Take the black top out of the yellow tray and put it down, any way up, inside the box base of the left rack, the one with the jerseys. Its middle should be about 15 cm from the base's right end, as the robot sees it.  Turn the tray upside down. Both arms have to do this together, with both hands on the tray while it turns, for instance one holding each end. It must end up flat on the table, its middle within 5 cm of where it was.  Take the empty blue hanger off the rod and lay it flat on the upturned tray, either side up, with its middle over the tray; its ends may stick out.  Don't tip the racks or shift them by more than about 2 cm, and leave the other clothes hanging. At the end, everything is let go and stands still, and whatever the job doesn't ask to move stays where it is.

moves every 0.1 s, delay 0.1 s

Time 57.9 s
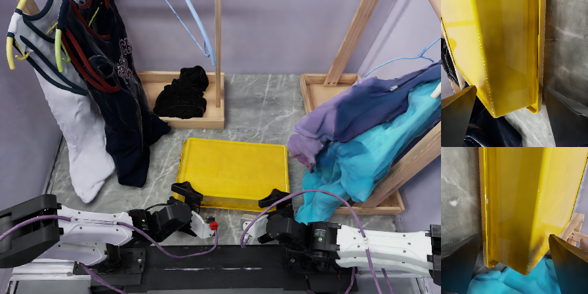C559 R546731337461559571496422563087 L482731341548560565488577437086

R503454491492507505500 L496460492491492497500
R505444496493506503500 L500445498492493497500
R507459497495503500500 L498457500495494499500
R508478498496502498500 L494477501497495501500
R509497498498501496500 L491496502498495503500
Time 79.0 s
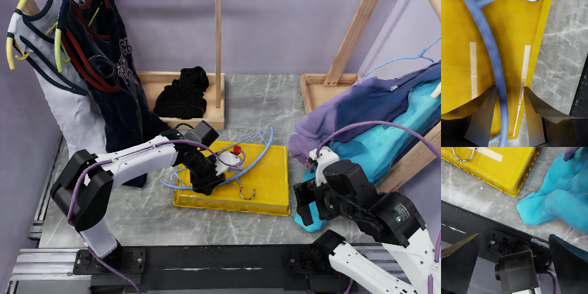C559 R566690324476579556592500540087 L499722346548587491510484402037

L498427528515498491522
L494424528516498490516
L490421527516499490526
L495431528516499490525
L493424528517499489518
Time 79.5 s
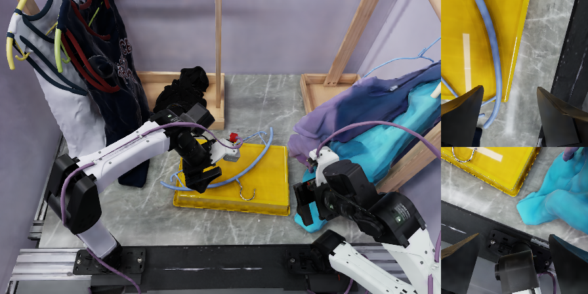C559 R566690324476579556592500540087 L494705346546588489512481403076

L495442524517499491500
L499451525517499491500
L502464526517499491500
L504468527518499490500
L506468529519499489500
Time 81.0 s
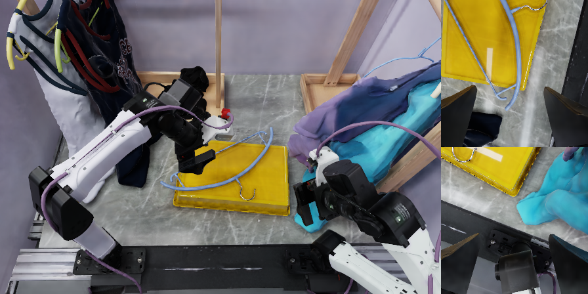C559 R566690324476579556592500540087 L493687353555583504512496401086

L499505498497500502500
L499506498497500502500
L499505498497500502500
L499504497
L499502497
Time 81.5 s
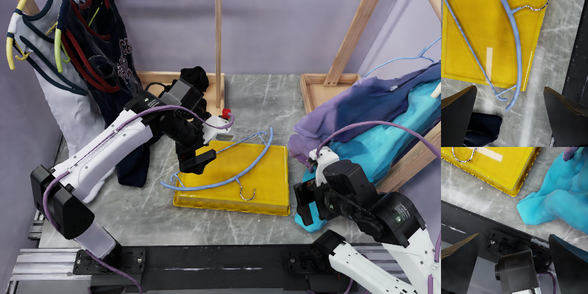C559 R566690324476579556592500540087 L493688353555584503512496401086

L499501497
L499500497
hold
hold
hold
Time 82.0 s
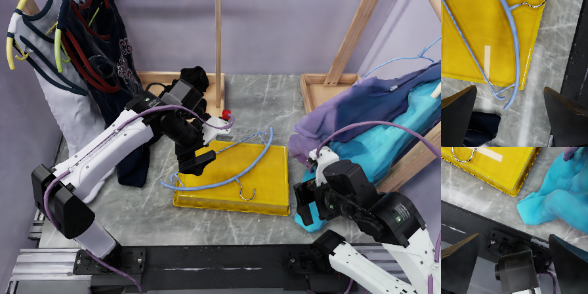C559 R566690324476579556592500540087 L493688353554584502512495401086

hold
hold
hold
hold
hold
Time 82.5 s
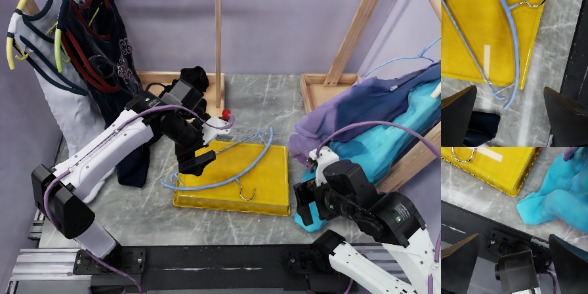C559 R566690324476579556592500540087 L493688353553585502512494401086

hold
hold
hold
hold
hold
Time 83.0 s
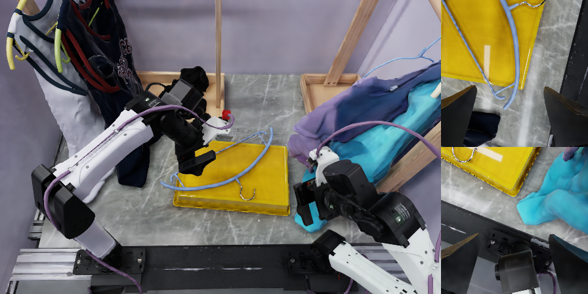C559 R566690324476579556592500540087 L493688353553584502512494401086

hold
hold
hold
hold
hold
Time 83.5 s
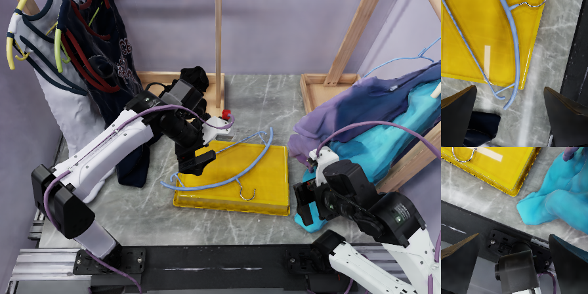C559 R566690324476579556592500540087 L493688353554584502512495401086

done
